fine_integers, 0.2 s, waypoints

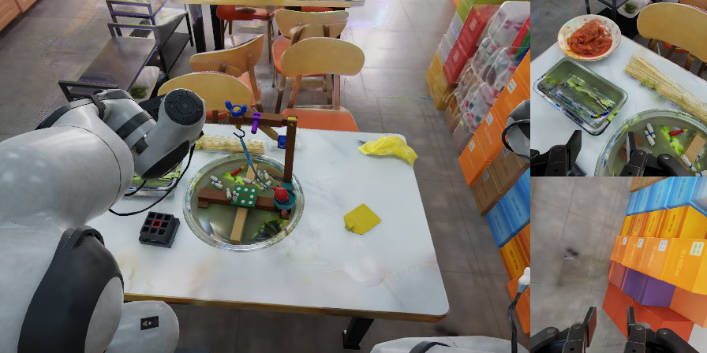R 413 -620 383, 8 -48 -87, 27 -83 48, 37. L 509 294 277, 48 34 -81, 58 -82 0, 53. Camera -120 -2 952, 63 5 -78, 8 -100 0
41266,-61979,38329,26048,3848,190,3654,50934,29423,27723,-26883,-8521,-8793,5299

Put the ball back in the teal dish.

41284,-61970,38345,26058,3846,185,3693,52015,34605,27535,-25924,-9824,-8813,5329
